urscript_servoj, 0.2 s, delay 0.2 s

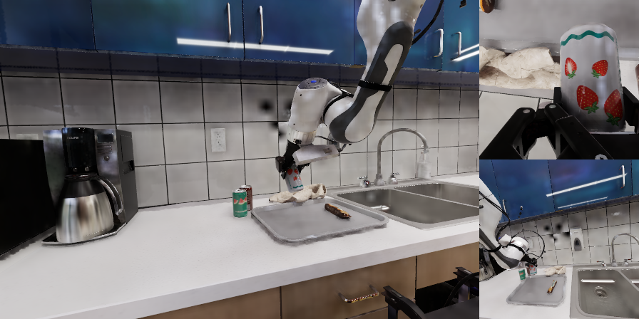R joints 2 7 1 -135 -77 172 72, 602 74 164, 59 -11 -80, 0 99 -14, 58. Camera -58 426 282, 97 -23 -7, -23 -97 -4
servoj([0.0270, 0.1265, 0.0142, -2.3497, -1.3455, 3.0052, 1.2500])
rq_move(84)

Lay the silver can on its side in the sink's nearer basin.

servoj([-0.1175, 0.0422, 0.0532, -2.4855, -0.6232, 3.0317, 0.3436])
rq_move(202)
